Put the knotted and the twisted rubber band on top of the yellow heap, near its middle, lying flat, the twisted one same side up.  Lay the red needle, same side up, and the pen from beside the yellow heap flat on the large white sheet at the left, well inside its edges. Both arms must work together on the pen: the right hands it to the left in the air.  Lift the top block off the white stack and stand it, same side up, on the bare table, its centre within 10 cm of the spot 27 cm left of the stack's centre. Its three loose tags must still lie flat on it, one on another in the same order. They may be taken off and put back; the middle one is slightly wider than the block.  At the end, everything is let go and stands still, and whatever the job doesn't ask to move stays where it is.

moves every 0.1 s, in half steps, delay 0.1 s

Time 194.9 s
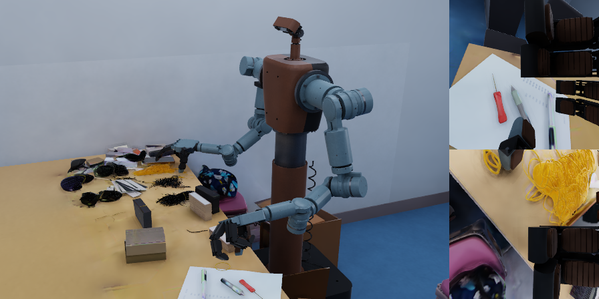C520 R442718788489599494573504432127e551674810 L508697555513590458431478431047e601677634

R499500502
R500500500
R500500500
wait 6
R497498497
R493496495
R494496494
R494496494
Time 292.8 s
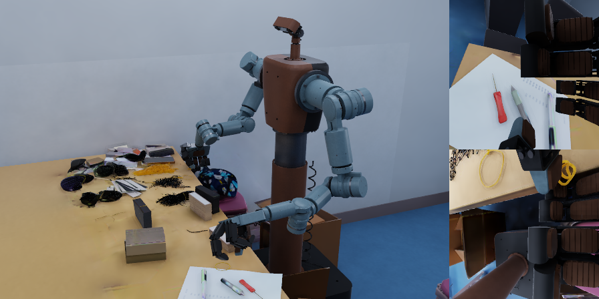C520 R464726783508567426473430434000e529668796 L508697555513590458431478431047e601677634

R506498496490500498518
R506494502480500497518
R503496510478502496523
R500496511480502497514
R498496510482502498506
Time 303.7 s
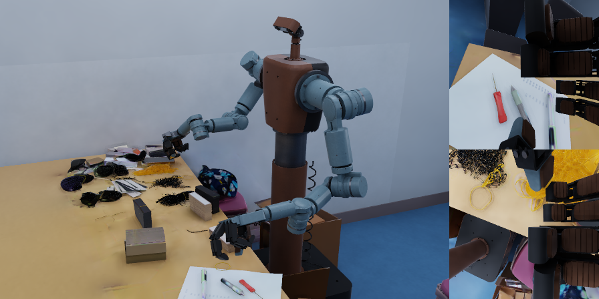C520 R439710789527585455516450415006e520664793 L508697555513590458431478431047e601677634

R474502501508486503500
R473502503508486503500
R475502504508486503500
R480502503508488503500
R482502502506492502500
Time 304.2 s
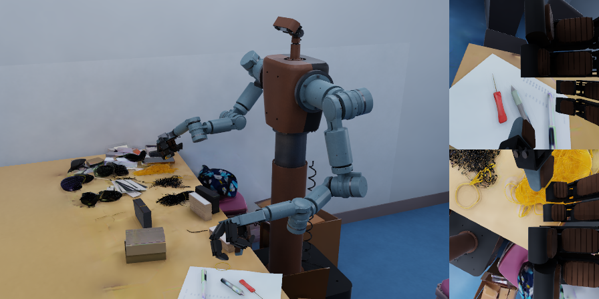C520 R432710789530589465528456414006e517664795 L508697555513590458431478431047e601677634

R480502501506490502500
R482500502504490501500
R484502503504492501500
R484502503503492503500
R489502502504492501500
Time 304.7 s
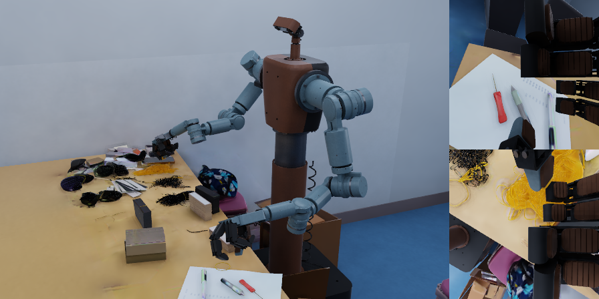C520 R427710789531591471536460416006e516665797 L508697555513590458431478431047e601677634

R489502502504494501500
R491500501504496501500
R494502500
R492504499502496501500
R492506499
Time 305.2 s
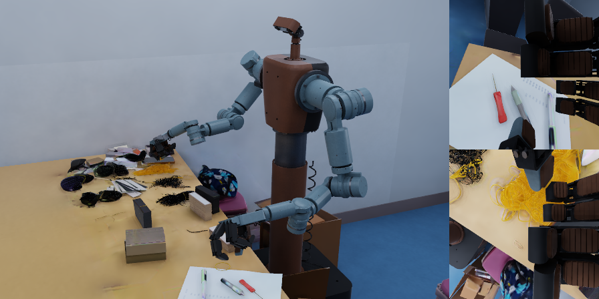C520 R425711789532591475540463416006e515665798 L508697555513590458431478431047e601677634

R494504500501498503500
R496502499
R498504499500498500500
R496504501500496500500
R496502501
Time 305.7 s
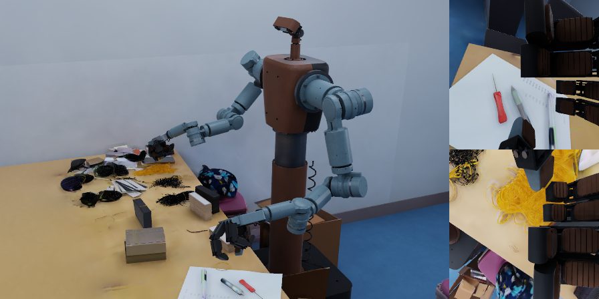C520 R424712789531592476542464417006e515665798 L508697555513590458431478431047e601677634

R496502501
R496502499502498501500
R496504499
R497504501
R497502501501498503500
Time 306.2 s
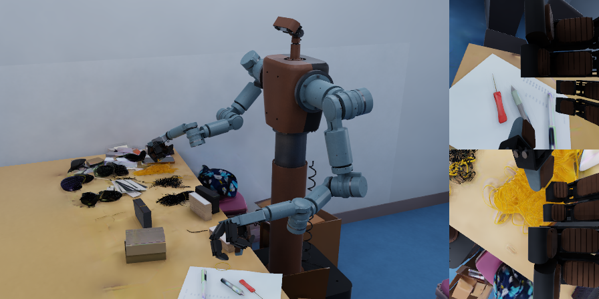C520 R423713789531592477544465417006e514665799 L508697555513590458431478431047e601677634

R496502499
R496502501
R496502501500498500500
hold
hold
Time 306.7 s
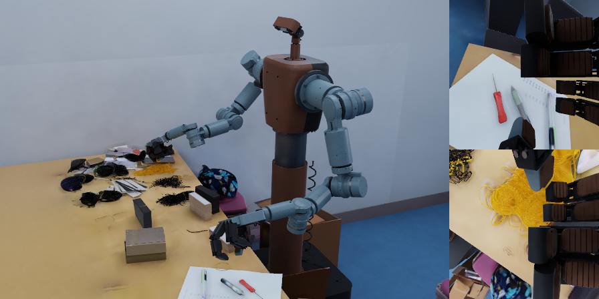C520 R422713789530593478545466418006e514665799 L508697555513590458431478431047e601677634

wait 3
R498502499
R497504501
R497504501
R496504501
R497504503
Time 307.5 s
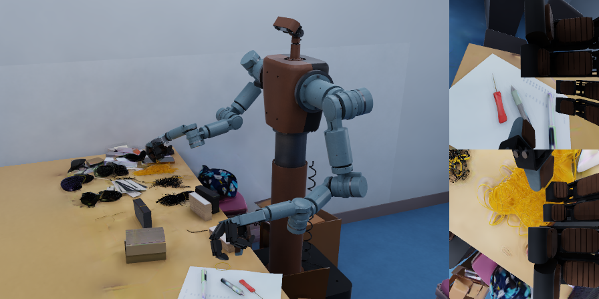C520 R421714789530593478545466418006e514665799 L508697555513590458431478431047e601677634

R497504503
R496502501
hold
R500502500
R500504500
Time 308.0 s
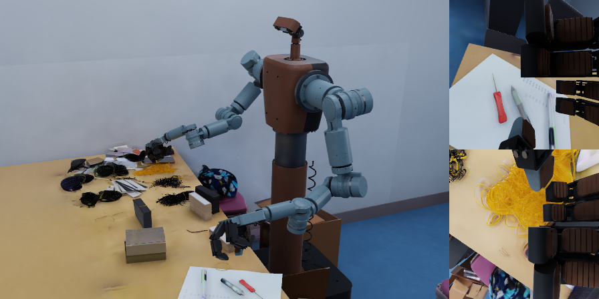C520 R421715790530593478545466418006e513665799 L508697555513590458431478431047e601677634

R500506500
R500506500
R500506500
R500504500
R500504500
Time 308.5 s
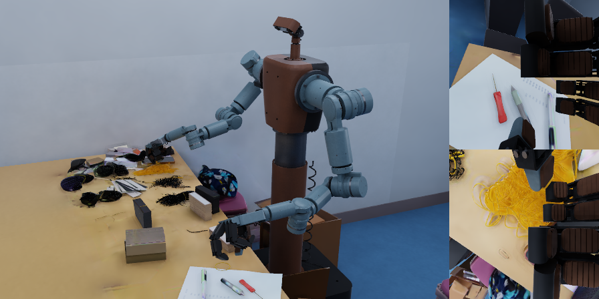C520 R421716790530593478545466418006e513665799 L508697555513590458431478431047e601677634

hold
R500504500
R498504499
R500504500
R500506500
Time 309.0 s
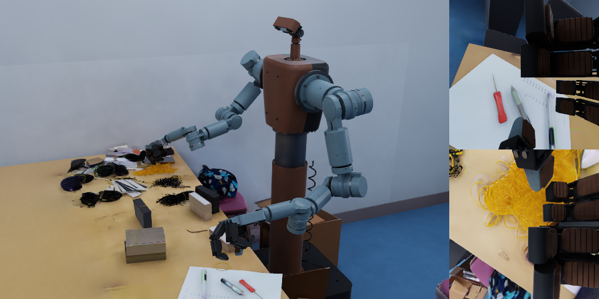C520 R421717790531593478545465418006e513665799 L508697555513590458431478431047e601677634

R500506500
R500506500
R500504500
R499504502
R500506500
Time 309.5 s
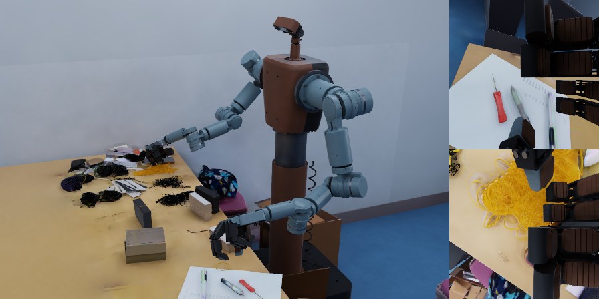C520 R421718790531593478545465418006e513665800 L508697555513590458431478431047e601677634

hold
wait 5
R500496500
R500490500
R500492500500500500509
R500494500500500500509
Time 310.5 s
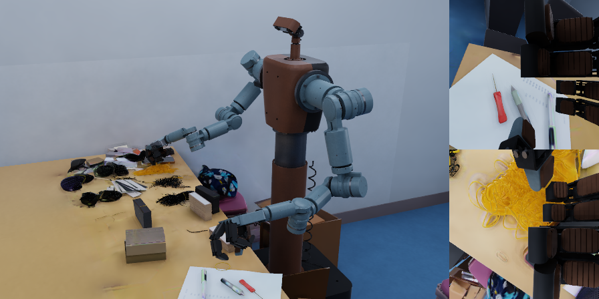C520 R420717789530593479546466418009e513665800 L508697555513590458431478431047e601677634

R500492500500500500512
R500492500500500500510
R500490500500500500515
R501488498500500500511
R500486500500500500518
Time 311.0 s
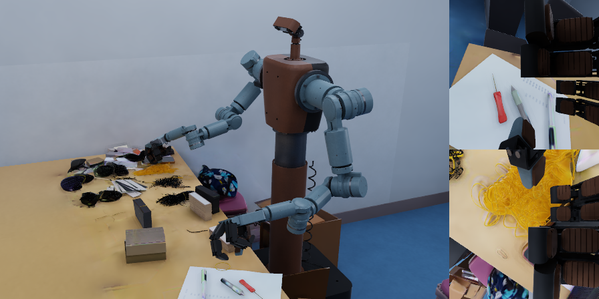C520 R420715790530593479546467418029e513665800 L508697555513590458431478431047e601677634

R500482500500500500515
R501490498497500501507
hold
hold
hold
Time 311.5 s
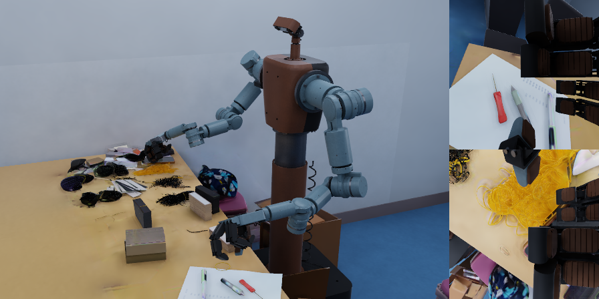C520 R421713790530593478546466418042e515666800 L508697555513590458431478431047e601677634

hold
R499488485496492511510
R500478470494482523510
R505478468493480525513
R507478469491480524510
R501486473495482519515
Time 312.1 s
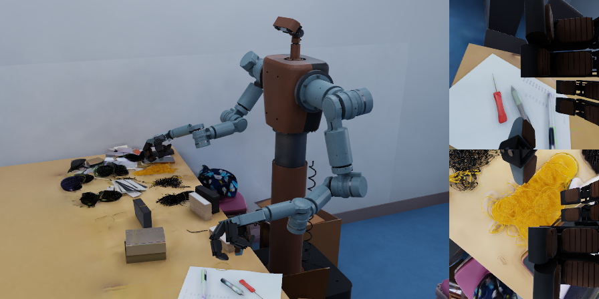C520 R421707782516595475562471428059e521670805 L508697555513590458431478431047e601677634

R497492478497484514512
R497492480498486512506
R499494485499490508500
R497498486501490504514
R491498478500486506514
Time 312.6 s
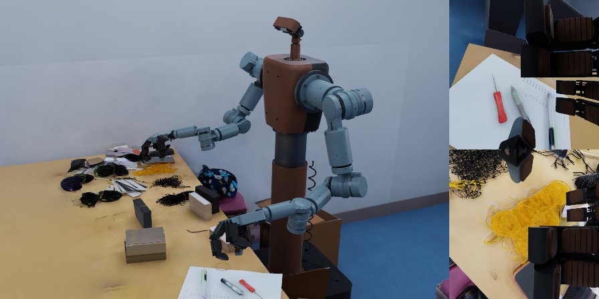C520 R420705777509596475574476437076e524673810 L508697555513590458431478431047e601677634

R489500477502486507507
R489500477502486505500
R493498485501490503500
R492500487501492503516
R489502479503488503515
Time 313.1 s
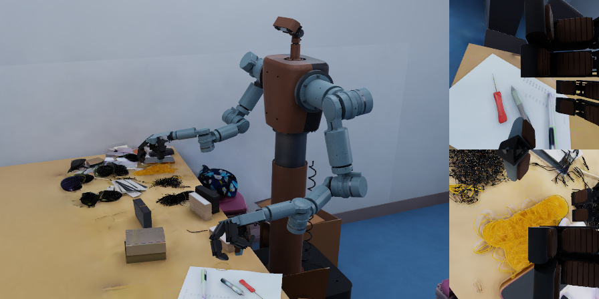C520 R417705771508597476581480446090e522674813 L508697555513590458431478431047e601677634

R487502476503486503507
R487500476501486503500
R488500481503488503500
R487500478502488505516
R487502476503486503516
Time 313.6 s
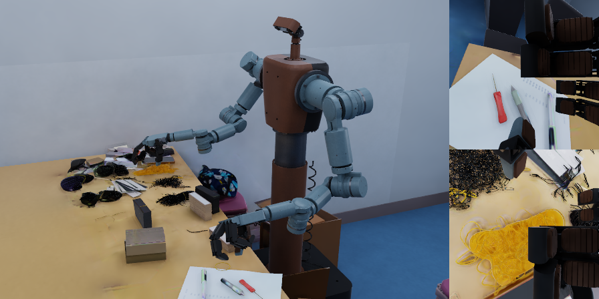C520 R414705764507598479588484456105e519673814 L508697555513590458431478431047e601677634

R487502478503486503507
R487500478501486503500
R487500478503488503500
R487500478503488503516
R487502478503486503516
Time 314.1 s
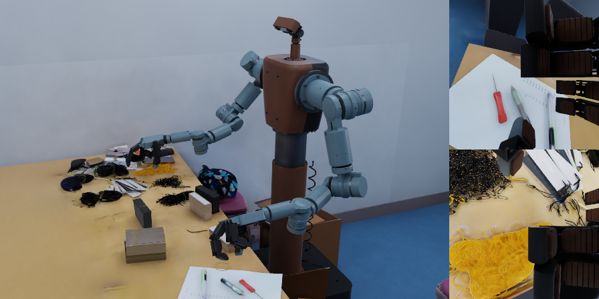C520 R411706758507598483594487468119e514671815 L508697555513590458431478431047e601677634

R487500478503486503507
R487500478503486503500
R487500478502488505500
R487502483503490503515
R489502483503488503515
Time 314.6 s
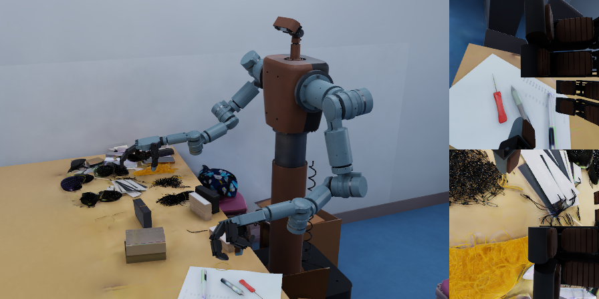C520 R407706751506599485597491479132e508669816 L508697555513590458431478431047e601677634

R491500484503490503508
R490500486503492503500
R492500487501492503500
R491500488502492501500
R493500489502494501500
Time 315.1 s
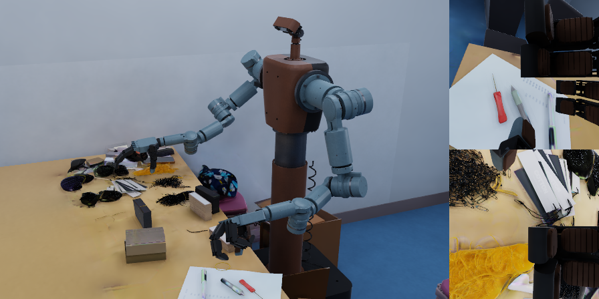C520 R405706747505599487599493487139e504667817 L508697555513590458431478431047e601677634

R495500492501494503500
R496500494
R497502497502496501505
R498506495502494501505
R498506495501494503500
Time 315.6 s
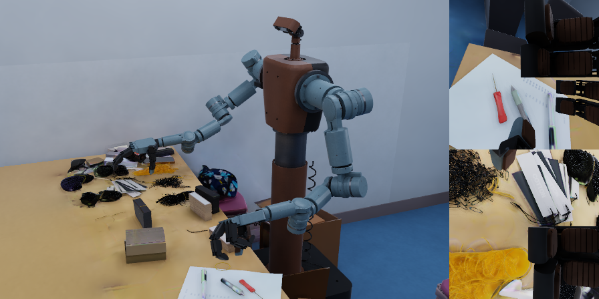C520 R404707745505599488599494492141e501665817 L508697555513590458431478431047e601677634

R498504495501494503500
R499504497
R499504497502496501500
R499504496
R497504497501496503500
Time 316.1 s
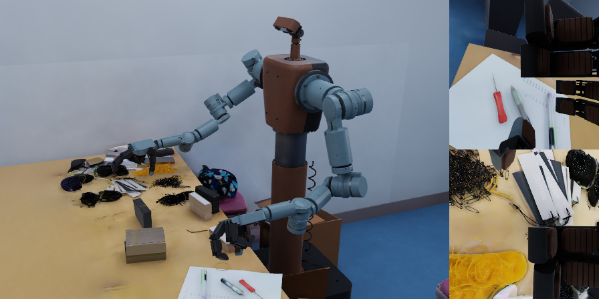C520 R404708744504599489600495496142e499664818 L508697555513590458431478431047e601677634

R499504497
R498502499502496501500e503500497
R499502496
R497504501500498500500
R499504497499496502500
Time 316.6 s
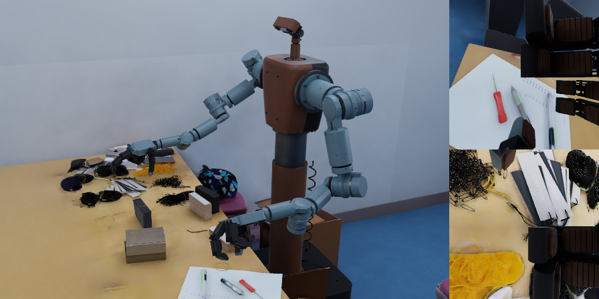C520 R404709743505599488600495500142e498663818 L508697555513590458431478431047e601677634

R499504497
R499504497502496501500
R499502496
R497502497502496501500
hold
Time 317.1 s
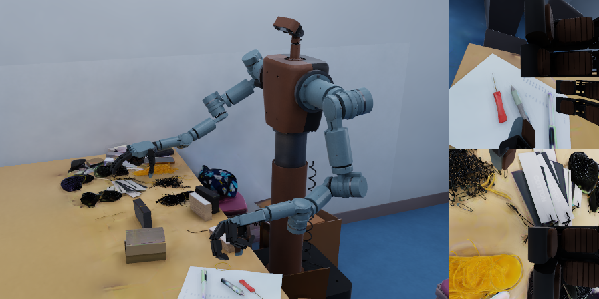C520 R403710742504599489600496503142e496662818 L508697555513590458431478431047e601677634

Re508504496
Re510506495
hold
hold
hold
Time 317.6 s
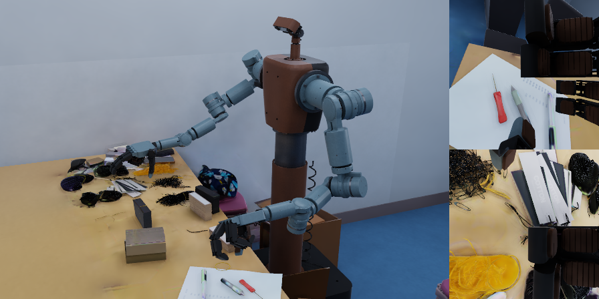C520 R403710741504599490600497504142e496662818 L508697555513590458431478431047e601677634

hold
hold
hold
hold
hold
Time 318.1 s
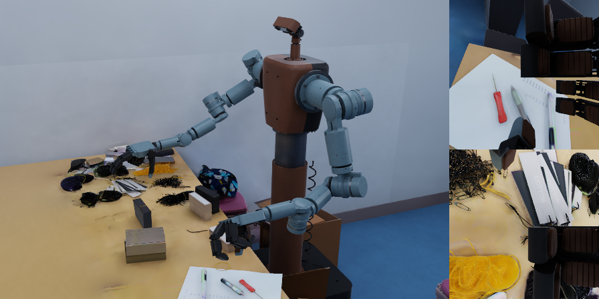C520 R403710742503599490600497504142e496662818 L508697555513590458431478431047e601677634

R500502500
R500504500
R498504499
R498504499
R500504500500498500500
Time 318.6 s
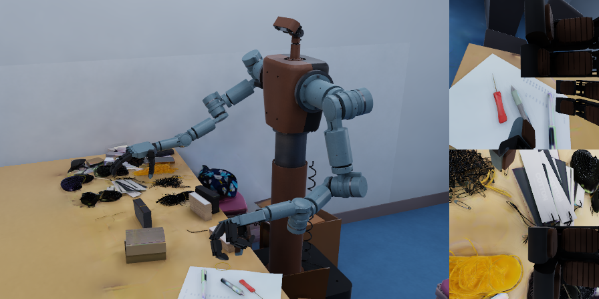C520 R403711742504599489600496503142e496662818 L508697555513590458431478431047e601677634

R500506500
R497504501
R498504499500498500500
R498504499
R497504501
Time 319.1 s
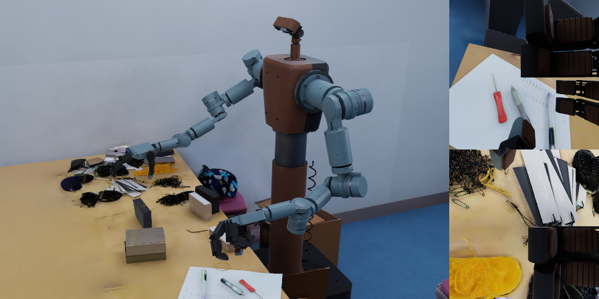C520 R403712742505599489600496505142e495661818 L508697555513590458431478431047e601677634

R498504499
R500504500500498500500
R500504500
R498504499e505502493
R498504499e505502491
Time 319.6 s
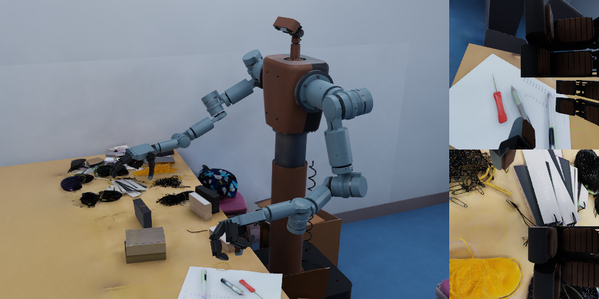C520 R402713742504599490600497506142e495661817 L508697555513590458431478431047e601677634

R497506501501498498500
R498506499
R498504499
R500504500
R500504500
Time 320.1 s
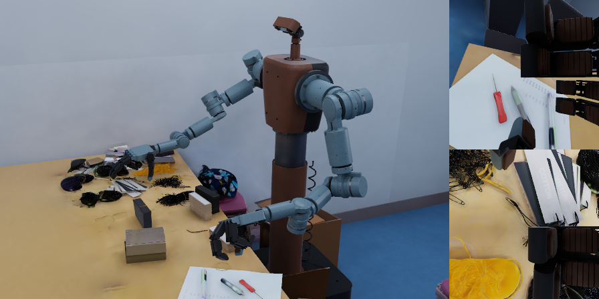C520 R402714742506599490600495507142e494660816 L508697555513590458431478431047e601677634

R498506499500498500500
R498506499
R498504499
hold
R500502500
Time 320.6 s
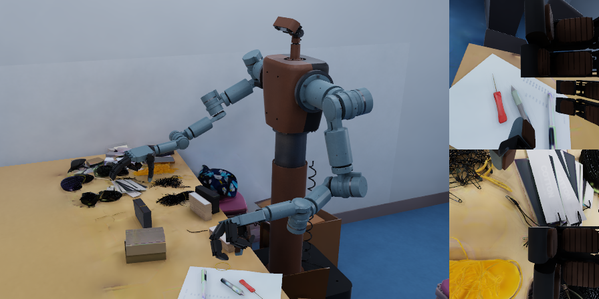C520 R402716742506599490600495508142e494659815 L508697555513590458431478431047e601677634

R500504500
R500506500
R500504500
R500504500
R500506500
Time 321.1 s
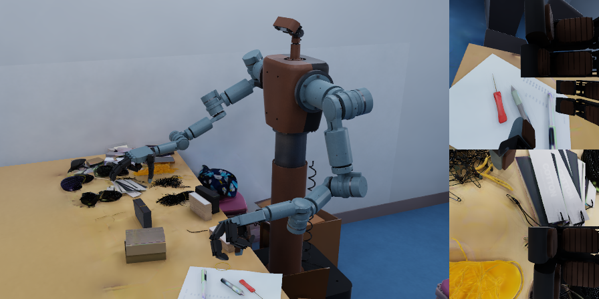C520 R402717742506599490600495508143e494659814 L508697555513590458431478431047e601677634

R501504498
R500504500
R500504500
hold
R499502497
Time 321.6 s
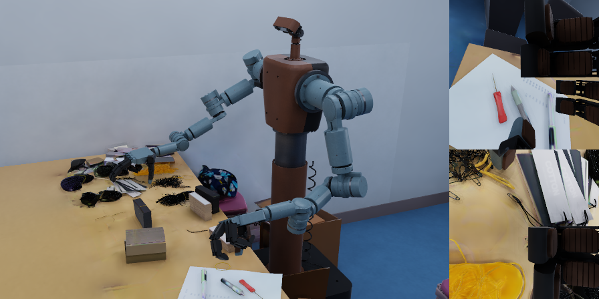C520 R402718742506599490600495508143e494659813 L508697555513590458431478431047e601677634

R501504498
R500504500
R500504500
hold
R500504500
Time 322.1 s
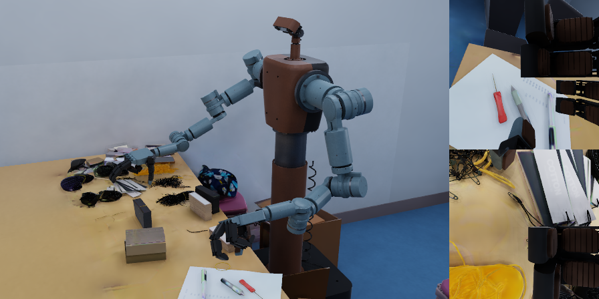C520 R402719742506599490600495508143e494659811 L508697555513590458431478431047e601677634

R500504500
hold
hold
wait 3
R501500504
R500500506
